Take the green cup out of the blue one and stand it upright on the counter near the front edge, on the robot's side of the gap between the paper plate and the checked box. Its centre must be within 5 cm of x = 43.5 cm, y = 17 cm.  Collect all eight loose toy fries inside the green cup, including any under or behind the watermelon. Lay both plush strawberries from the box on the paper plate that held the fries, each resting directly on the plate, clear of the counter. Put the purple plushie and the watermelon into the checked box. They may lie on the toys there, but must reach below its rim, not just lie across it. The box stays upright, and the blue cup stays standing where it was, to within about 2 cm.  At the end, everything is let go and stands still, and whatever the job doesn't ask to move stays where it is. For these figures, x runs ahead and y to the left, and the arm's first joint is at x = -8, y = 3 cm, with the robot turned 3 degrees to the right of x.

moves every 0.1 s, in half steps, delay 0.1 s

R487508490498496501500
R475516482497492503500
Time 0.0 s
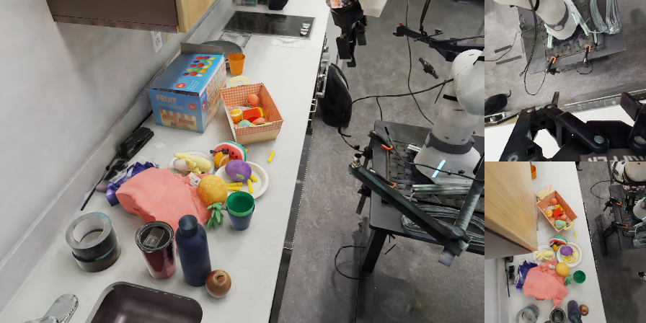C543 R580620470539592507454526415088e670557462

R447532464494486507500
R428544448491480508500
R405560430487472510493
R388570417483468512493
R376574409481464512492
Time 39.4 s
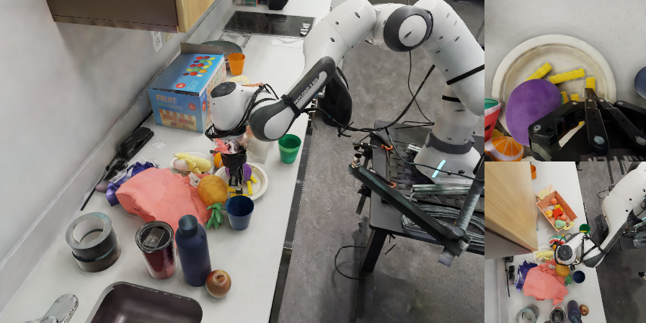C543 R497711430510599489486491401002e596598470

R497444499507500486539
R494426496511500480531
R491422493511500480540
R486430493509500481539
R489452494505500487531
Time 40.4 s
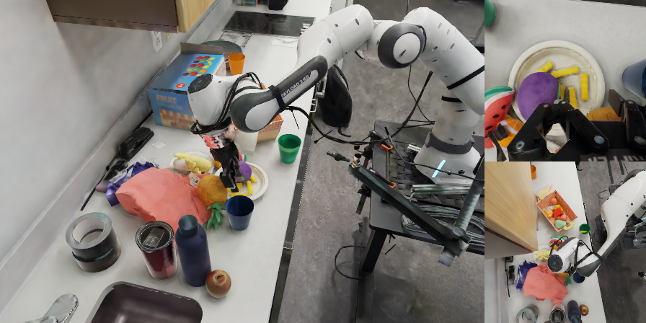C543 R496701430524597496486500401060e592606464

R503478501
R504484500
R504490500
R506496499
R507496501
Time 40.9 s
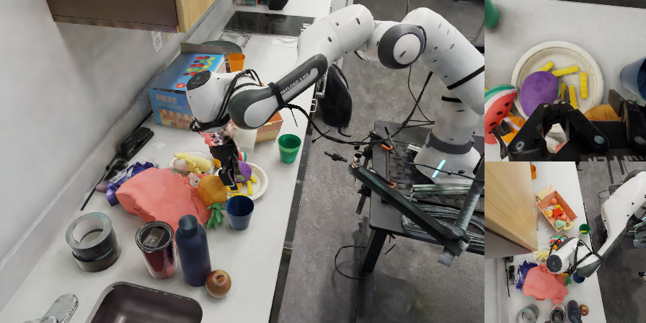C543 R495699430524597497486500401061e592607464

R505496502
R505498502
R505498502
R507500501
R506500499
R506500499
hold
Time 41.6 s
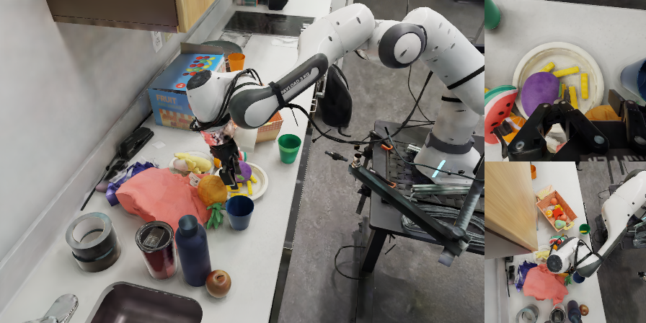C543 R496698430524597497486500401061e593606464

hold
hold
hold
R496502500
R496502500
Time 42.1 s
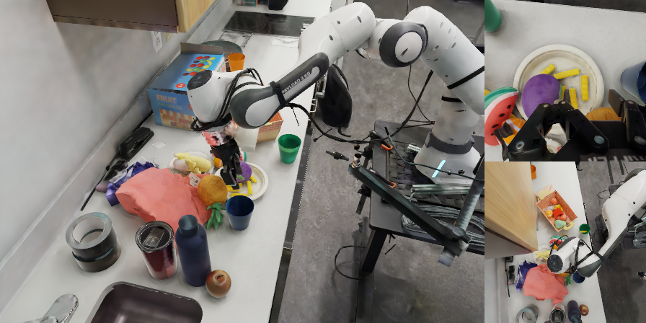C543 R497698430525597497486500401061e593605464

R496502500
R495502498
R497502497
R497502497
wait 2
R499508498498496510474
R497514499497492519474
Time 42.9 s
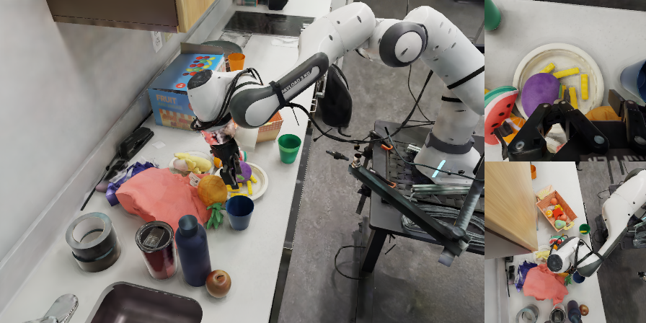C543 R496698430523597496486500401059e593605464

R507534501498492520463
R517546504499492518473
R524548505500494511481
R524548505502494506491
R518528506503496503500
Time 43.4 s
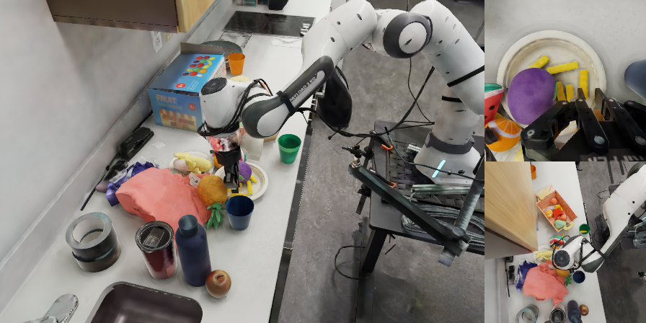C543 R495707429513599493489495401022e595600466

R509512505505496502500
R502498506505496502500
R500492504505496502500
R498490505
R500492504
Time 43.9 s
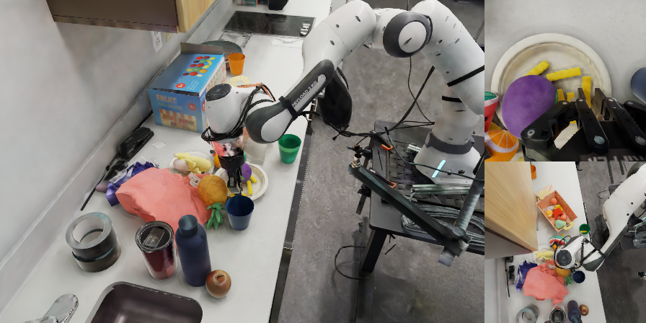C543 R497710429513599493490495401022e595600467

R501494502
R502496499
R504500498
R502500499
hold
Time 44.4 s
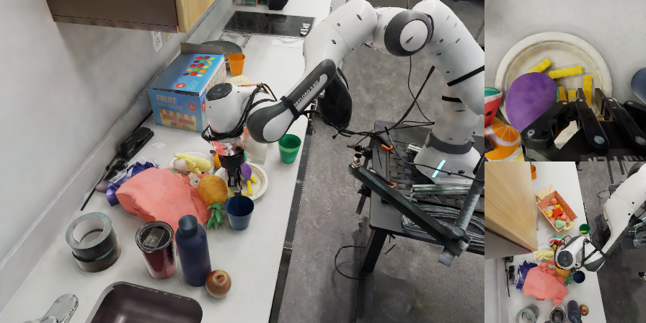C543 R497709429512599496492496400022e596599467

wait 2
R503508501
R505516502
R507522501
R506526499
R502522499
R497516497
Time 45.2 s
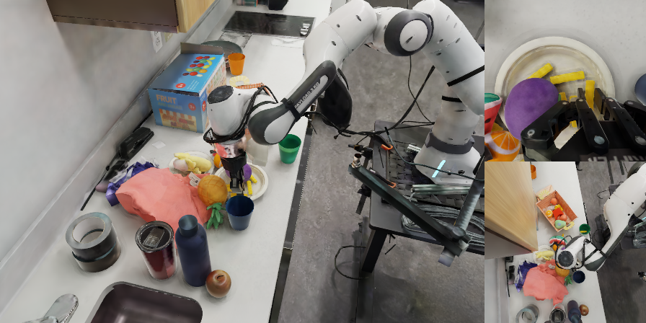C543 R498711430513599496492497400022e596599467

R497516497499502503479
R497516497499502503479
R497516497499502503481
R497514499499502503491
R497514499
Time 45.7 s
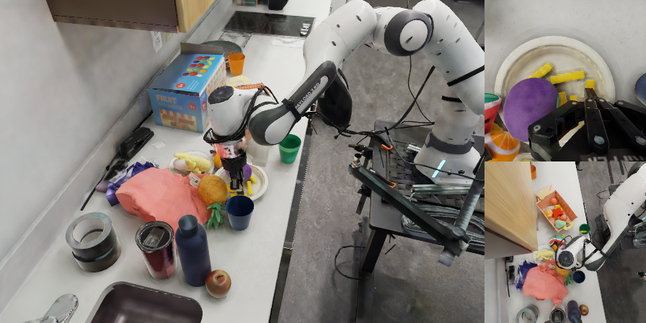C543 R498711430513599496492497400001e596599467

R497514499
R497512499
R497512499
R499512498
R500512500
R500512500
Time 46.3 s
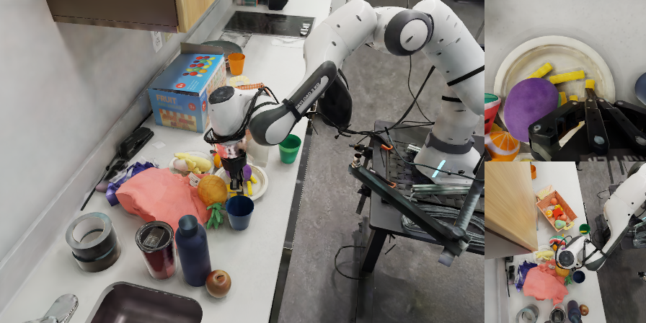C543 R498711429512599496491497400000e596599467

R498508501
R498502501
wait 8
R500502504
R499502509
R499502513
R501502517
R503504516
R503502512
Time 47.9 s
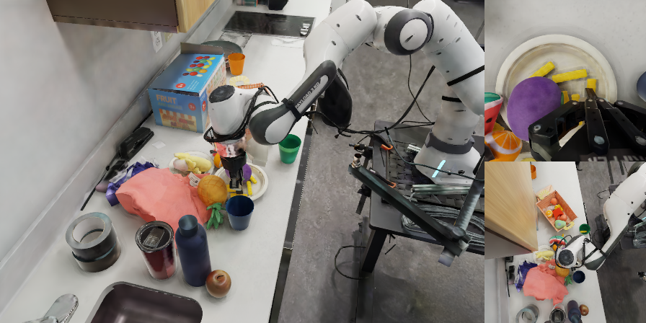C543 R498711430511599495491497401000e596599468

R504490509
R505478507
R506478504
R506480504
R506480499
